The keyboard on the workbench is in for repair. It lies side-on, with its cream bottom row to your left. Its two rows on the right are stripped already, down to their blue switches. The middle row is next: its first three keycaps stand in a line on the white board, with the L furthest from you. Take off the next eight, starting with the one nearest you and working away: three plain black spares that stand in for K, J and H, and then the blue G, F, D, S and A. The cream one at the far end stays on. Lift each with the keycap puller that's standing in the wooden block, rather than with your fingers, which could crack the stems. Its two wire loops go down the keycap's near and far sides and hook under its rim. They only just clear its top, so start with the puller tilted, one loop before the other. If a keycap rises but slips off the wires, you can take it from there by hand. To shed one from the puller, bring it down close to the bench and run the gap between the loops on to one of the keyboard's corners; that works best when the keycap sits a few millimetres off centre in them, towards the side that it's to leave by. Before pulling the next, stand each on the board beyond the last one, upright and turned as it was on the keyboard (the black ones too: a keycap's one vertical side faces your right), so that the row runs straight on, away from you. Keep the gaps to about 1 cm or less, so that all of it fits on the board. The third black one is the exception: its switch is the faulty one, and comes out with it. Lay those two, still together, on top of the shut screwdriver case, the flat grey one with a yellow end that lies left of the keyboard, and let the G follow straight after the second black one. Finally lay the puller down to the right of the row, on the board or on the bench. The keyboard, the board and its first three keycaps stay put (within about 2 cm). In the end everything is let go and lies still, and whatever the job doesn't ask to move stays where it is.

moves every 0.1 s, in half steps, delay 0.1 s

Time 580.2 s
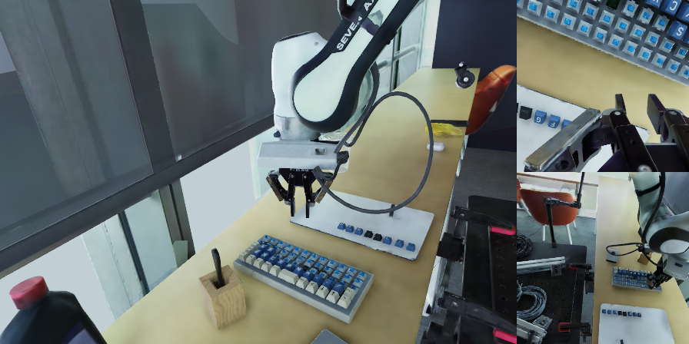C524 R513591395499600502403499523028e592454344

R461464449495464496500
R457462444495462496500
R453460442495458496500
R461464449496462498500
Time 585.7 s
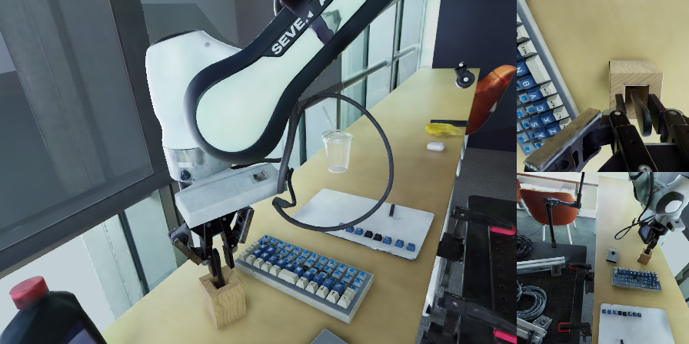C524 R477588353502600499415501447028e579468334

R488502503
R489502502
R492504503
R497504502
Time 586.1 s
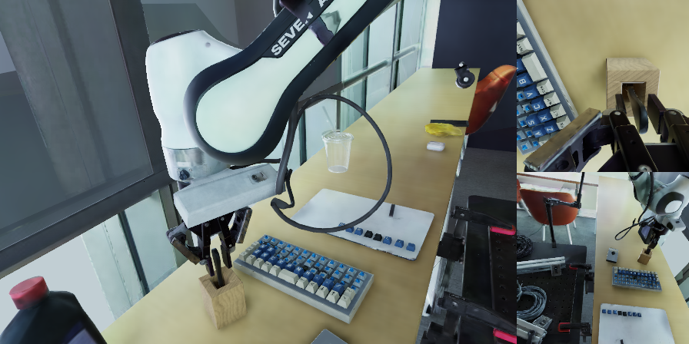C524 R475588353501600499415500447028e579468334

hold
hold
hold
hold
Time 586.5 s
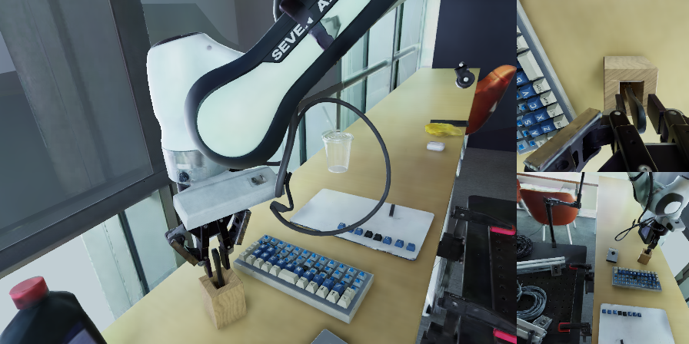C524 R475588353500600500415499447028e579468333

R504498499
R503498498
R503498498
R504498499
R504498499
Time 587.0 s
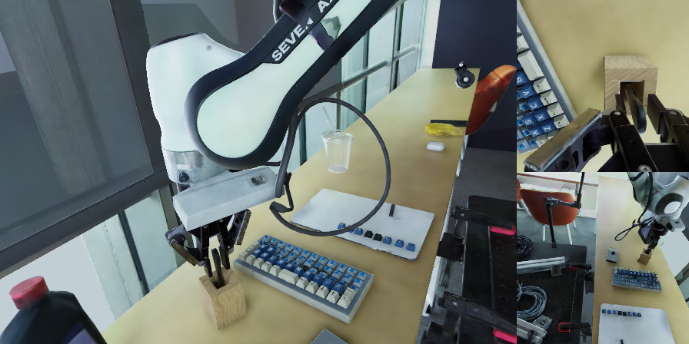C524 R475588353500600500415500448028e579468333

R503498501
R504498499
R504498499
R504498499
hold
R502496499
R502496499
R500496500
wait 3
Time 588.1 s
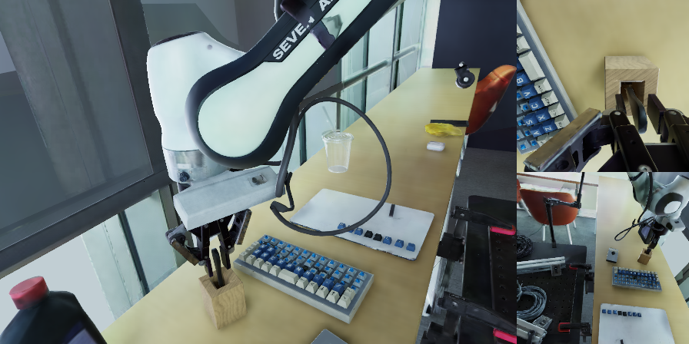C524 R475588353500600500415500448028e579468333

hold
hold
R500500500499500498472
R500500500499500498472
R500500500499500498474
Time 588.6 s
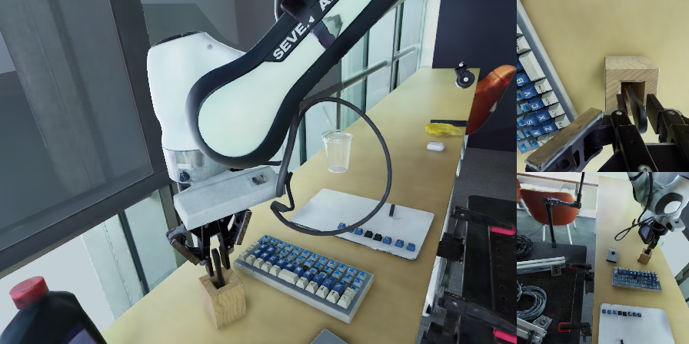C524 R475588353500600500415500448021e579468333

R500500500499500498484
R500500500499500498492
R500500500499500498493
R500500500499500498493
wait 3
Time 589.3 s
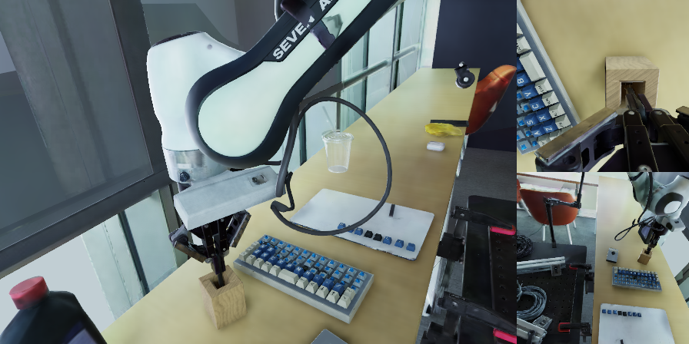C524 R475588353500600500415500448008e579468333

hold
R499488498
R501478497
R502464496
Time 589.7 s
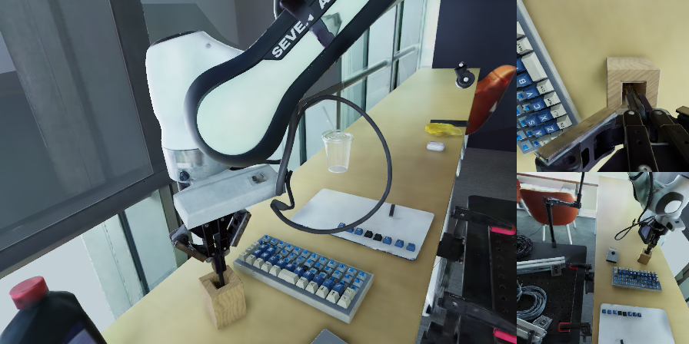C524 R475588353501600500415501448008e579467333

R504452495
R505442494
R507438493
R509428492
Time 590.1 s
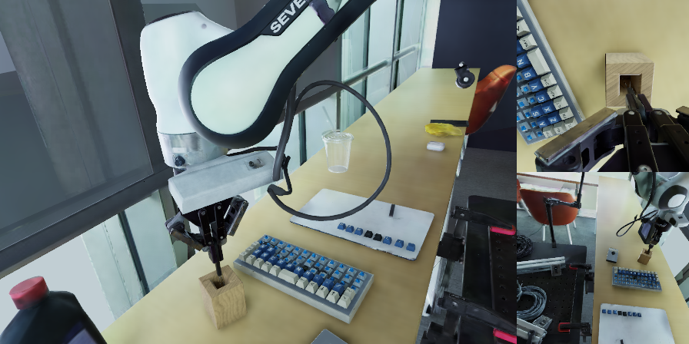C524 R475582354500600500415501448008e581465333

R509420492
R510412490
R510408490
R523426501499514506493
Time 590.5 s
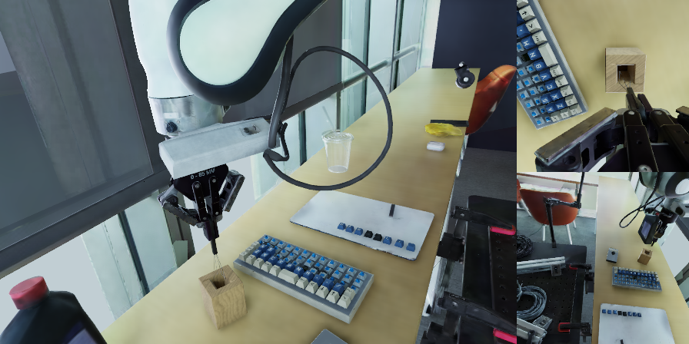C524 R475570354501600501415501448008e583460332

R532448512497526509493
R549480525497538514493
R555504535499546516493
R560518539501550519493
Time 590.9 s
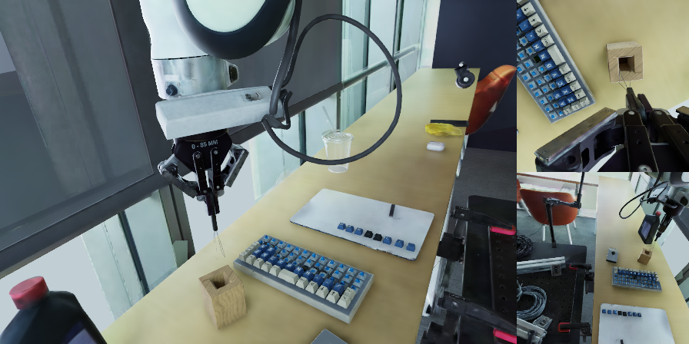C524 R478562358497600501408497461008e588453332

R561524536501552519493
R560522531499554520493
R561518529500554522493
R559514530500554522493
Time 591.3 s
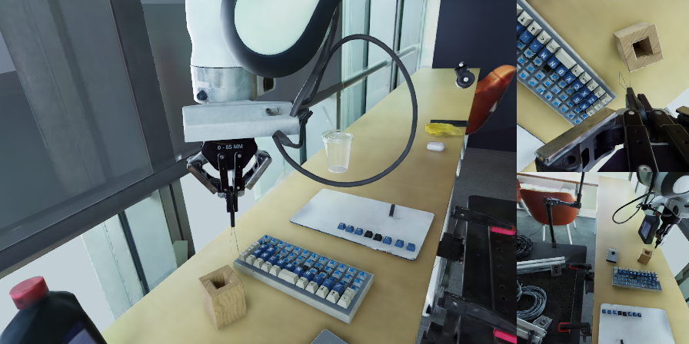C524 R484566363491600503402491484008e592448332

R559512530502552521493
R558512528502552521493
R555512528502552521493
R553512524500552522493
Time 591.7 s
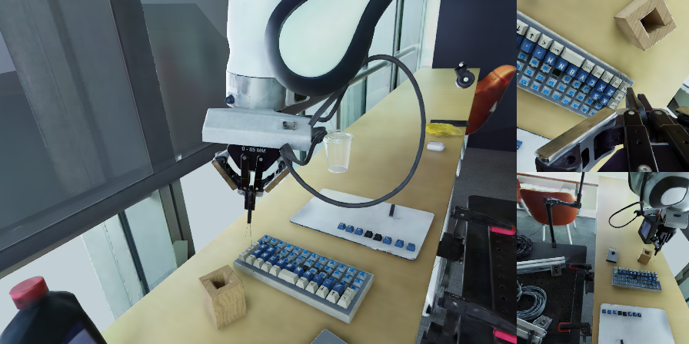C524 R491569370484598507402483510008e596444332

R552512523500552522493
R550512524503554522493
R549512525503554522493
R544516521502548521493
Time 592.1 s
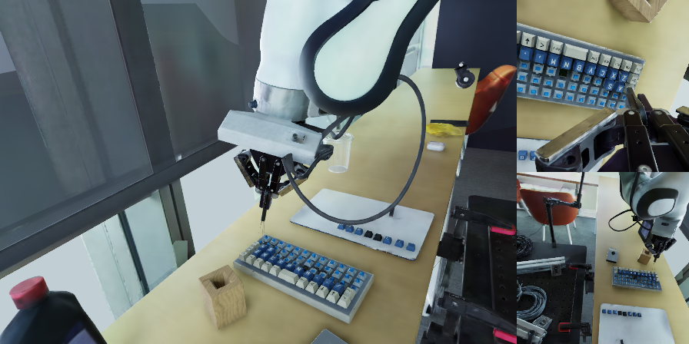C524 R497572375479597513410475535008e597443330

R537518516502542518493
R531518513501534516493
R521512510502524513493
R512514504502516511493
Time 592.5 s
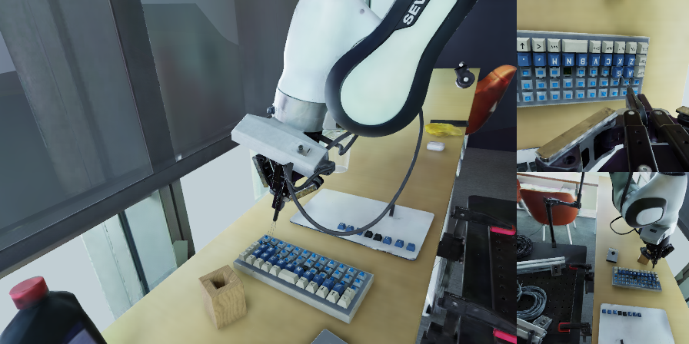C524 R502576378476595518421470553008e597442328

R507516503503510508493
R500518500503506508493
R498520501503504508493
R497522502503502508493
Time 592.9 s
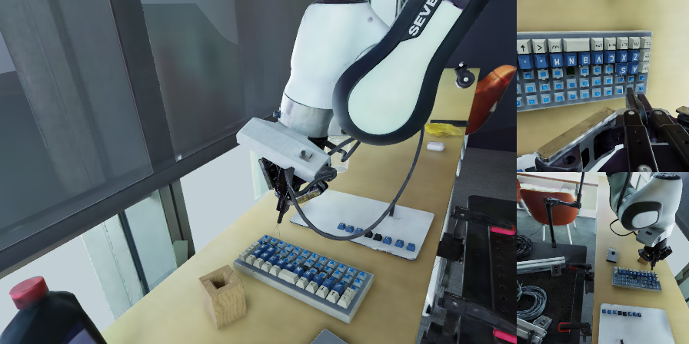C524 R504578379475595519424469557008e596443328

R497522502503502508493
R496516501502502506493
R496510498502502506493
R494504499502502506493
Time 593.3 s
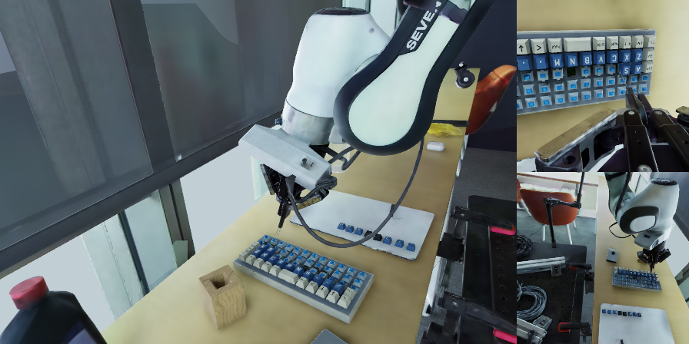C524 R505581379476595520424469557008e595444328

R492502498502500506493
R492502498502500506493
R492502498502500506493
R494502499
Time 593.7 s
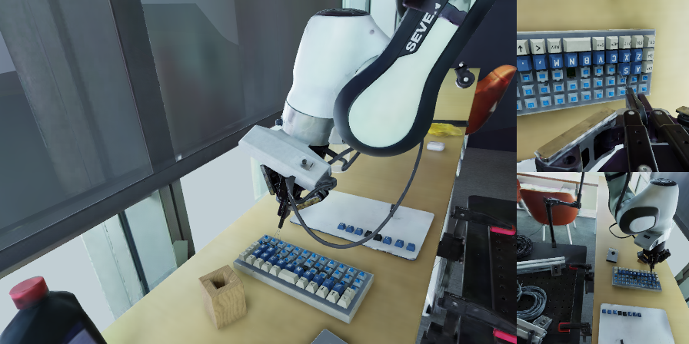C524 R504581379474595520425468558008e595444328

R498502497
hold
hold
hold
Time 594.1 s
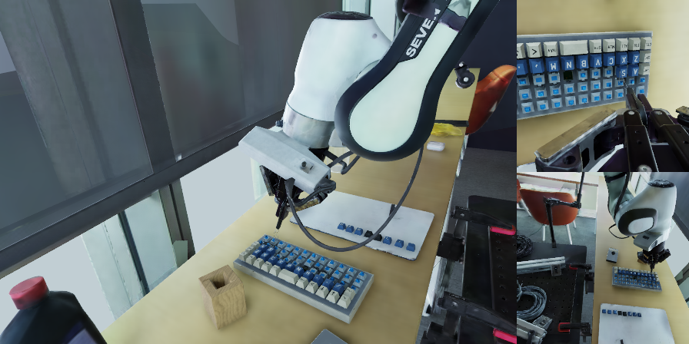C524 R504581379473594520426466558008e594445328

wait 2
R503504501
R503510501
R504516499
R503516501
R501512502
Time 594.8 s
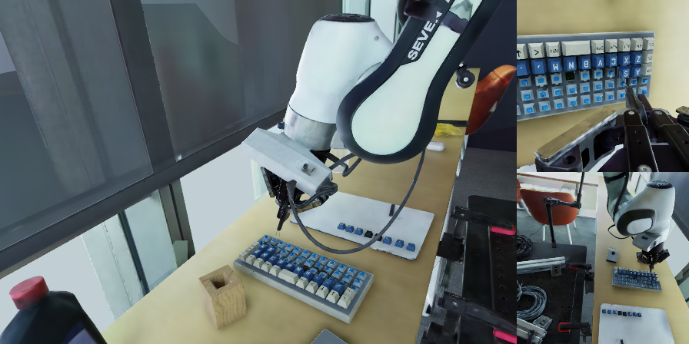C524 R504582379473594520426466558008e594445328

R499508503
R498504504
R498502504
R498502504
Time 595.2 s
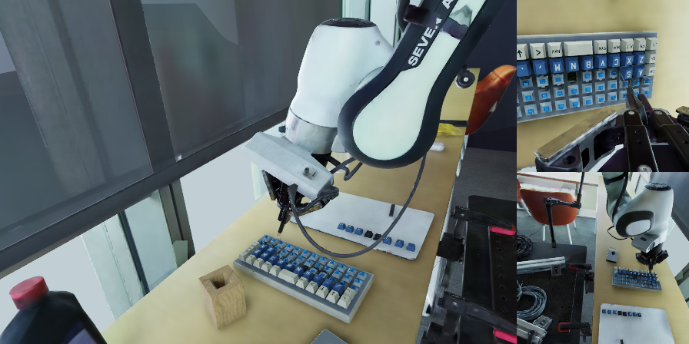C524 R504583379473594520426466558008e593445328

R498502504
R498502504
R498502504
R498500504
